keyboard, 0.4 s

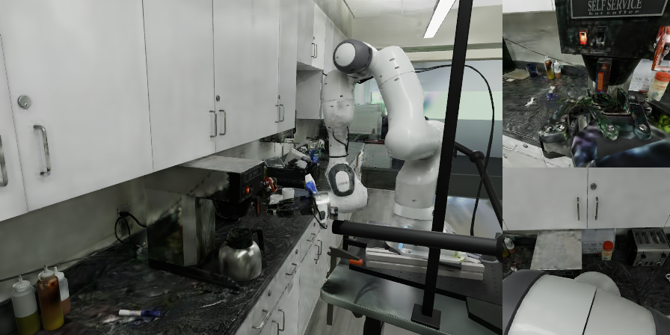R 66 413 1149, -98 17 14, 14 0 99, 50. Camera 699, 0 22 98, 100 0 0

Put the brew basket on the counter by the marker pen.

> x1
